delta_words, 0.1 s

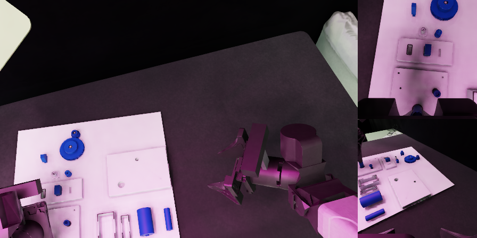R 93 661 217, -86 42 30, 33 0 94, 73. L -273 715 79, -11 89 44, 97 0 25, 13. Camera 769, 1 89 46, 100 -1 0

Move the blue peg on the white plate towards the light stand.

R right 0 tipaway 0 open 1 L down 2 near 1 tipaway 2 close 13
